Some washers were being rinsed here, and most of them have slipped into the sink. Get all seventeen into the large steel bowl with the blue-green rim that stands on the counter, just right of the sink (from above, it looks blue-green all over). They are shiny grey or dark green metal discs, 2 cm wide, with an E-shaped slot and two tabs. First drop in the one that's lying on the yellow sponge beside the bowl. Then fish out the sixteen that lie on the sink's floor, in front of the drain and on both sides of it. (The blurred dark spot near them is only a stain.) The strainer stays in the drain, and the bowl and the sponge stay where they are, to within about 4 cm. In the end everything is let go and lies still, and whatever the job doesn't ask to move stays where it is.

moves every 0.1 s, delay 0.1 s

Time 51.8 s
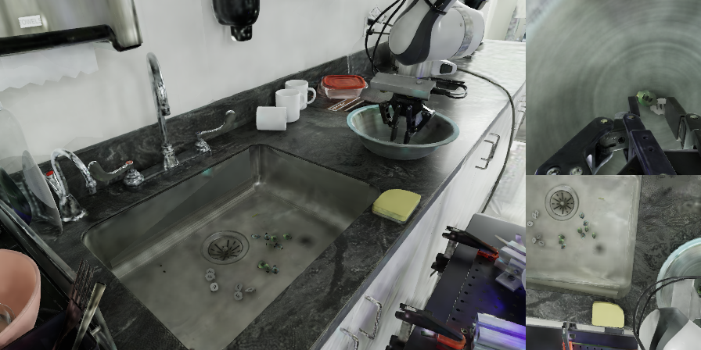C531 R587602453499600500426499567033e615461367

R464439480
R452435473
R451449471
R454465472
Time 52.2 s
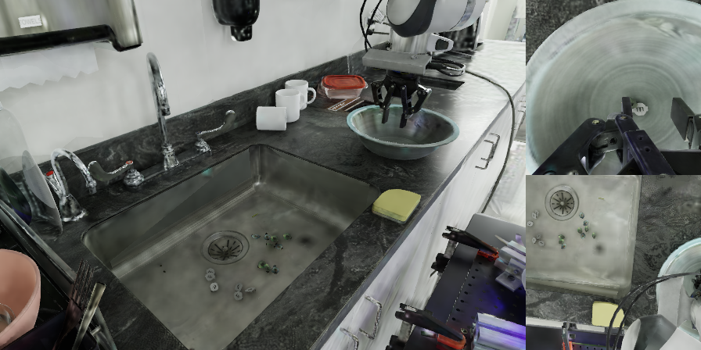C531 R575584447498600500425499566040e619458356

R459482475500503498500
R461493477499503498500
R461501478499503498500
R459505478499503498500
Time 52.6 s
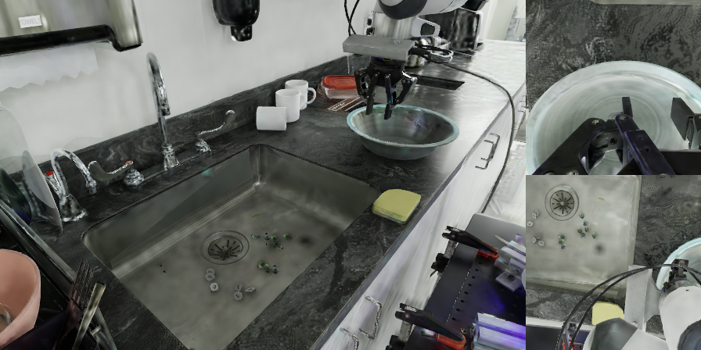C531 R564579440498600501426498567040e621457351

R459509478499503499500
R458514479498502499500
R458519481
R456524482499503500500
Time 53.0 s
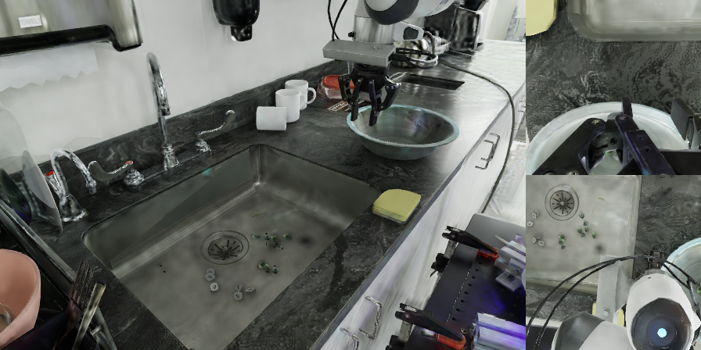C531 R554580432500600501426499567040e619457350

R455527484499503500500
R454529485499503501500
R454531486499503501500
R455533487499503501500
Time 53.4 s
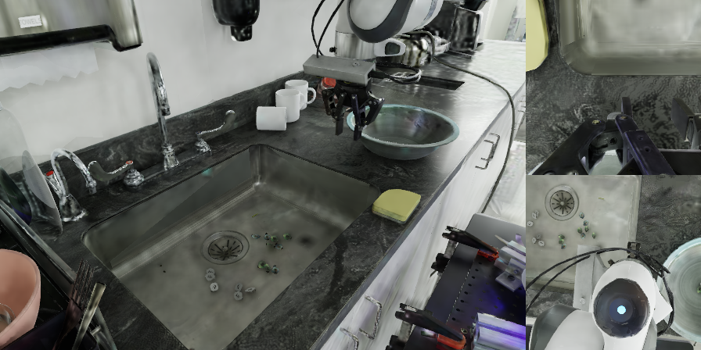C531 R544586425500600501426500567040e614458353

R455535487499503500500
R456536487499503500500
R457538488499503500500
R458540489499503500500
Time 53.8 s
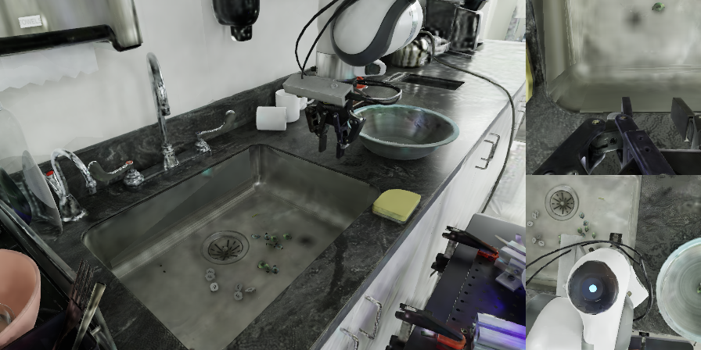C531 R533595419500600500427500568040e607460359

R460541490500503500500
R461543490
R462544490
R462546490
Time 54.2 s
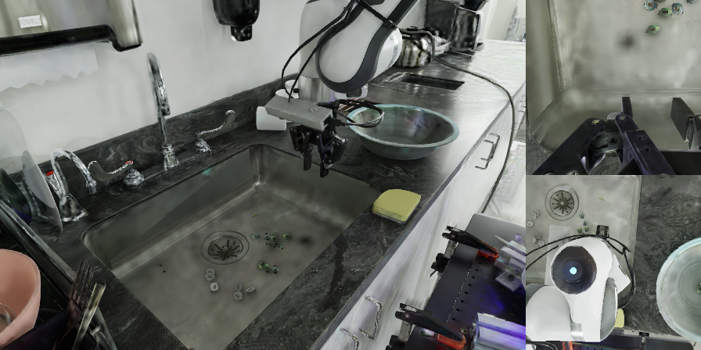C531 R525605415500600500428500569040e599464364

R464547490499503500500
R465549491499503500500
R468551492500503500500
R470553494
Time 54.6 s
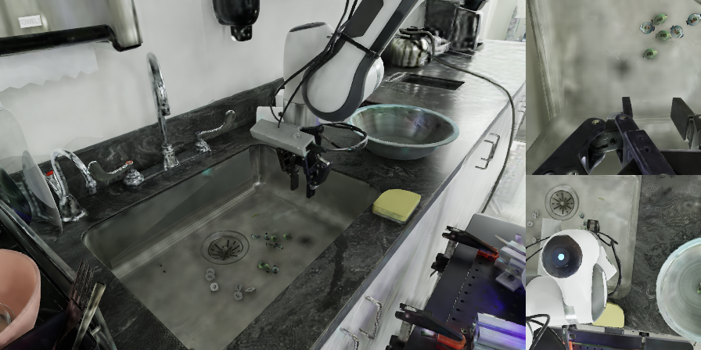C531 R518614411500600499428500570040e591468369

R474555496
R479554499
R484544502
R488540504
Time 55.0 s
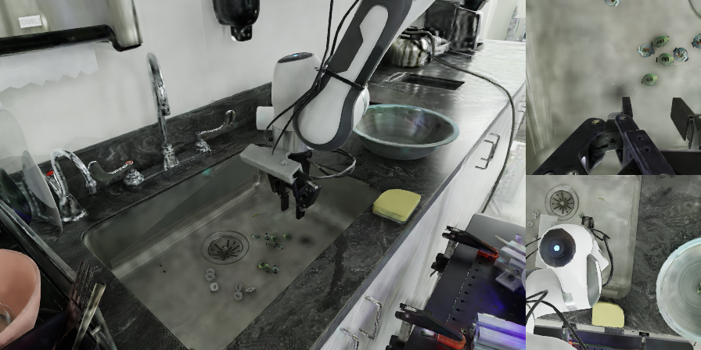C531 R513628408500600499429501570040e582476374

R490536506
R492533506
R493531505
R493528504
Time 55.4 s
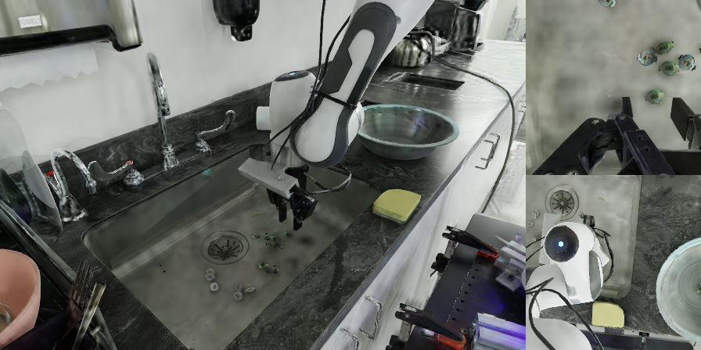C531 R512635408500600498429501570040e577481377

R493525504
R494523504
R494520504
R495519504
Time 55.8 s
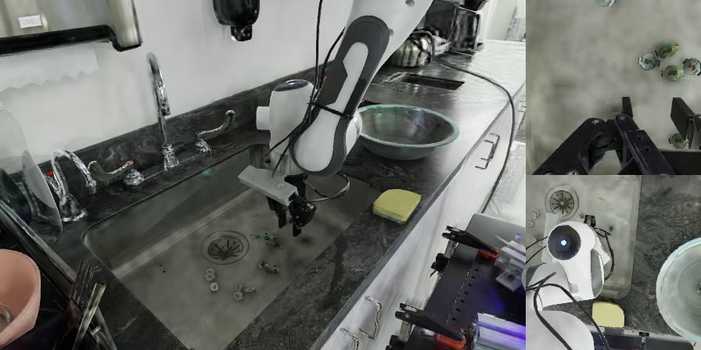C531 R512639408499600498429501570040e575483378

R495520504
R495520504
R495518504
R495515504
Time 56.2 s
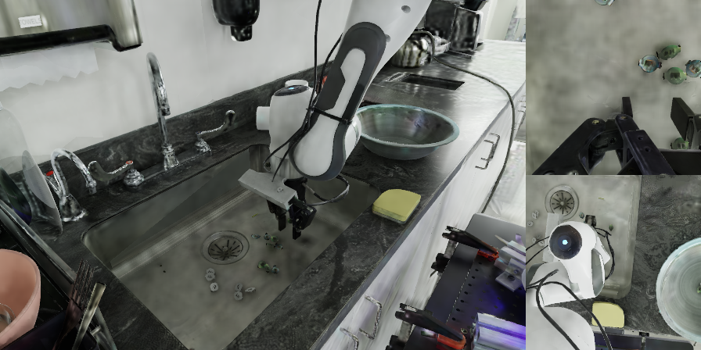C531 R512640408499600498429501570040e574485379

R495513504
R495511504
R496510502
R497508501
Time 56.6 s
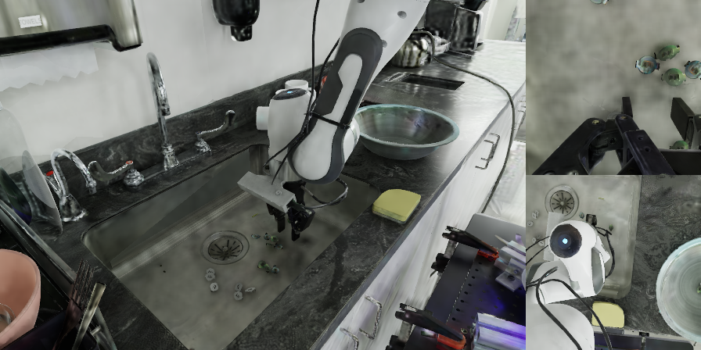C531 R511642409500600499430500571040e572486379

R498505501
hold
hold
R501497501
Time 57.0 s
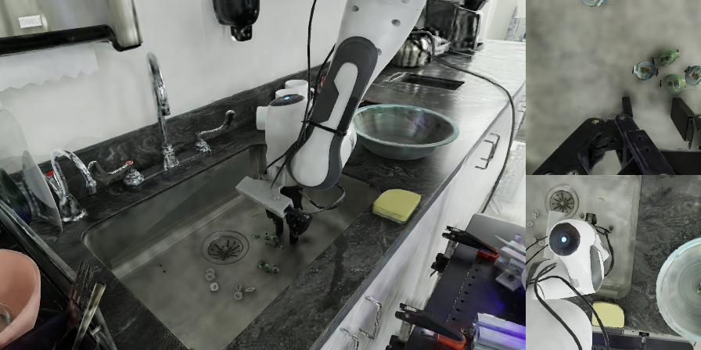C531 R510645409500600500430500571040e571488379

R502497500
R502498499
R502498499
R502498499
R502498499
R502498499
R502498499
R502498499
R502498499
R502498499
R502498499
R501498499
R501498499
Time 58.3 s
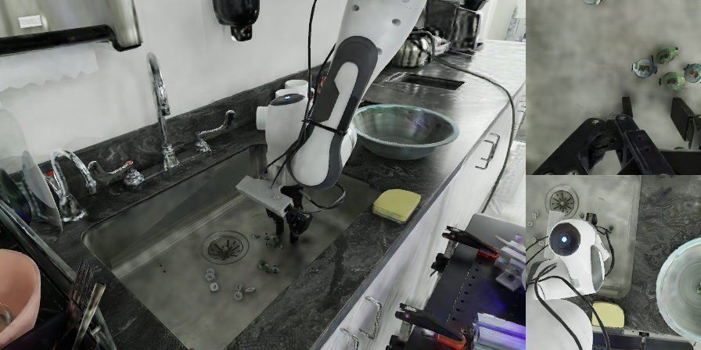C531 R511644409500600500430500571040e571488379

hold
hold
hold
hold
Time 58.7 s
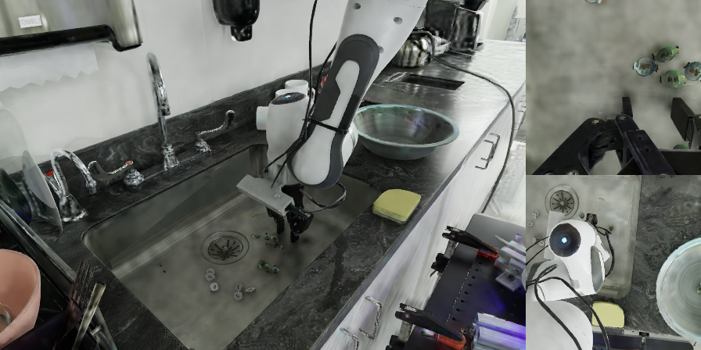C531 R511644409500600500430500571040e572487379

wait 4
R499490500
R499479500
R502476511500498500500
R507476521499495499500
R511481531499493499500
R512487535499492498500
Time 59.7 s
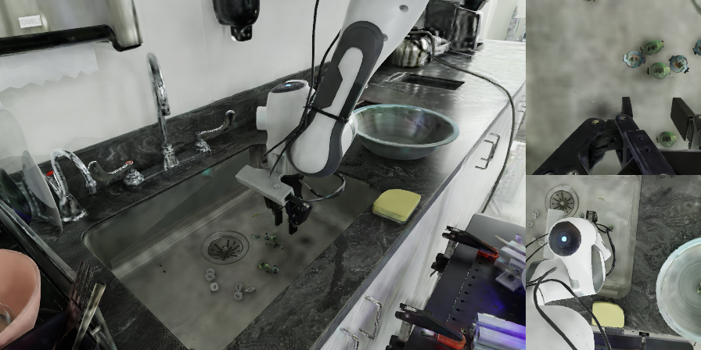C531 R510638412499600501428499570040e574484379

R508493526499494498500
R504502521499493499500
R501507517499493499500
R500510515499493499500
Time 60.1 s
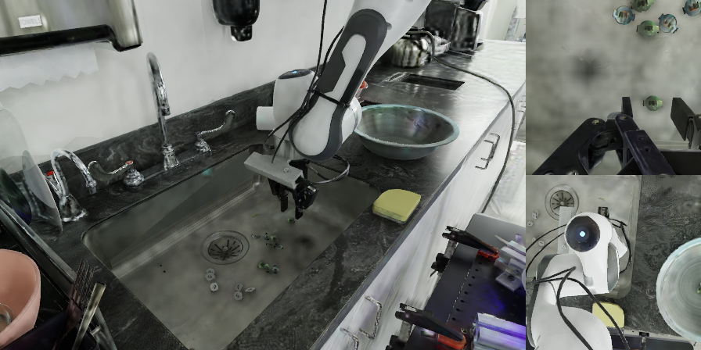C531 R514635421499600501424499565040e578483382

R498516512499495499500
R496519508499497499500
R495521504
R493521502
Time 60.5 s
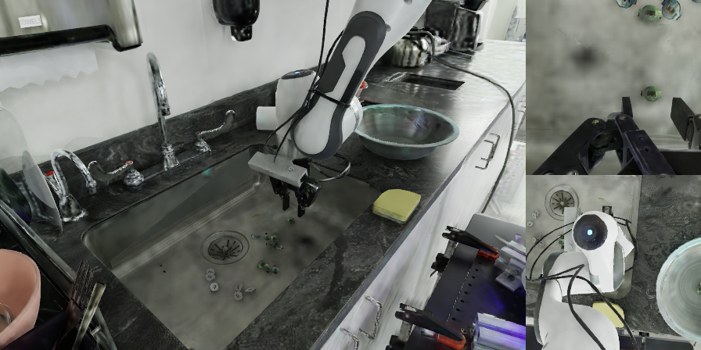C531 R516637424499600500422499562040e578484384

R493518503
R492517504
R492517504
R492517504
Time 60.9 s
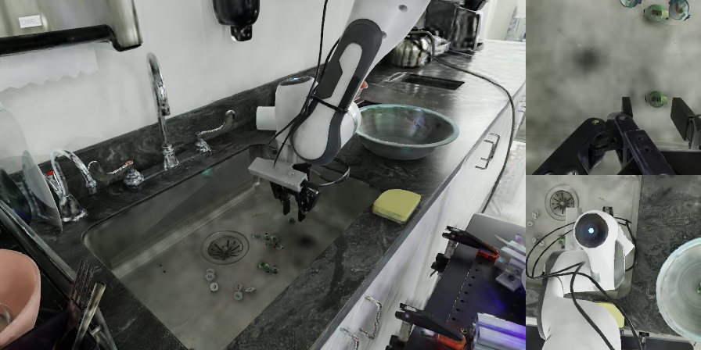C531 R516640423500600499422501562040e577486385

R492515504
R492513505
R492511505
R492509505
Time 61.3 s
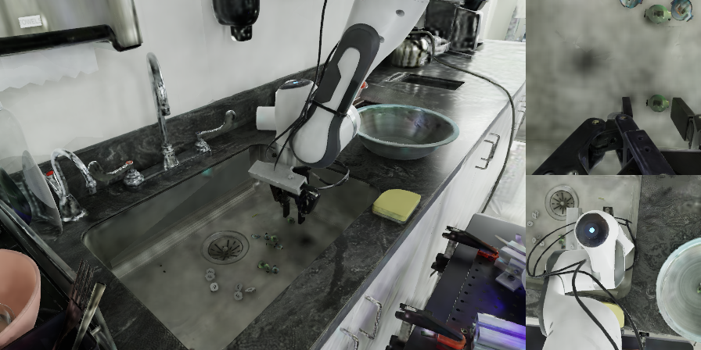C531 R516642423500600499422501562040e576487385

R493509505
R493509504
R494508504
R496507502
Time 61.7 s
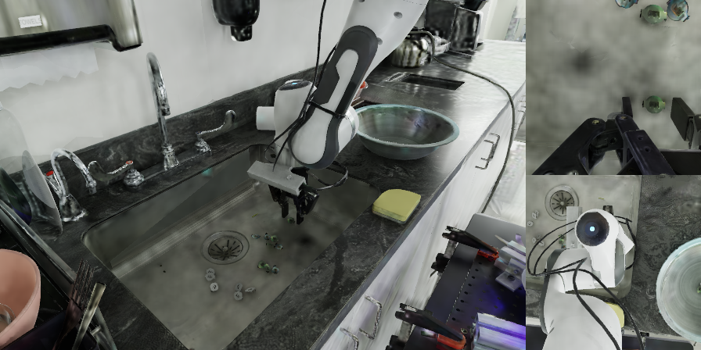C531 R514643424500600499421500562040e575489386

R498504502
hold
hold
R501497500
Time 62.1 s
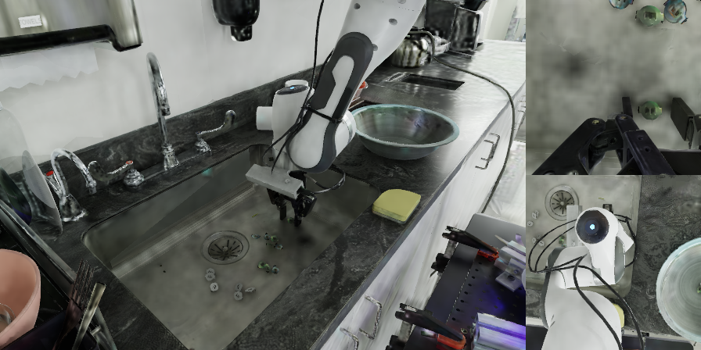C531 R514645425500600500421500561040e574490386

R501497500
R501498499
R501498499
R501498499
R501498499
R501498499
R501498499
R501498499
R501498499
R501498499
R501498499
R502498498
R502499498
R502499498
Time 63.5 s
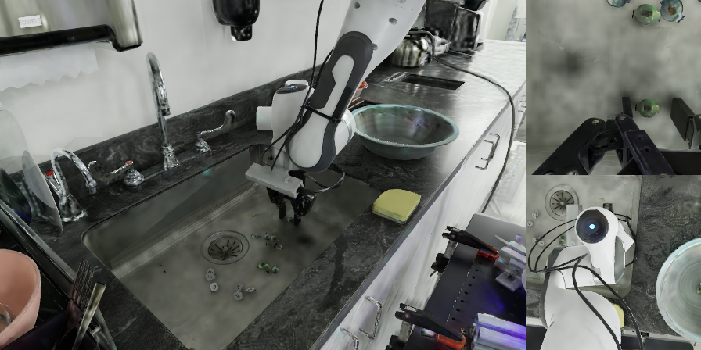C531 R513644425499600500421499561040e574490386

R502500498
hold
hold
hold
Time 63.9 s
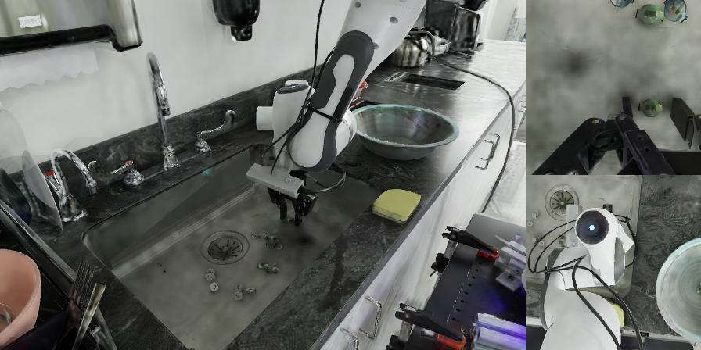C531 R514644424500600500421500561040e574490386

hold
hold
R499500500500500500460
R499500500500500500460
R499500501500500500463
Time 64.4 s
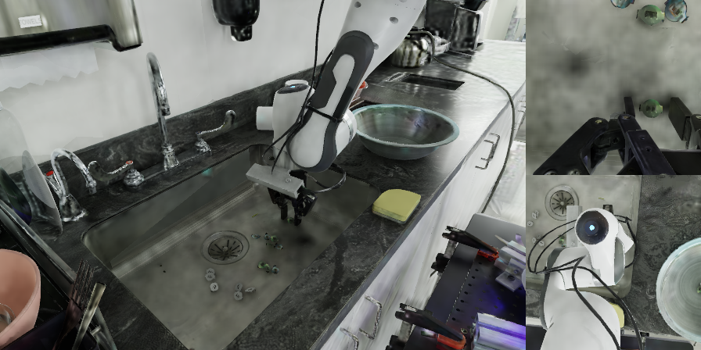C531 R514644424500600500421500562031e574490386

R500500501500500500473
R500500501500500499480
R500500501500500499480
R500500501500500500480
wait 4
R500485500
R500470500
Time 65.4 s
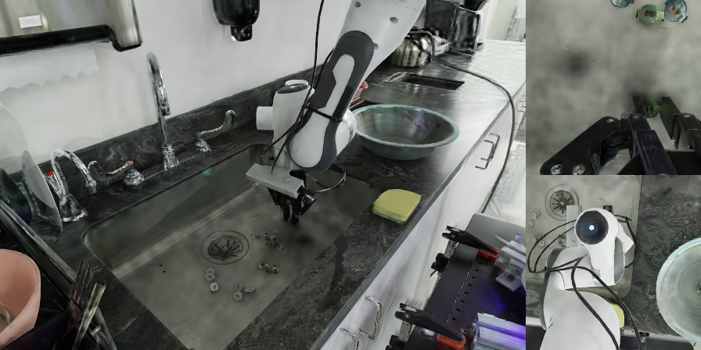C531 R514644424500600500421500562020e575489385

R502447501499496499490
R505428500499493499490
R511417499499491500490
R518413499499490500490
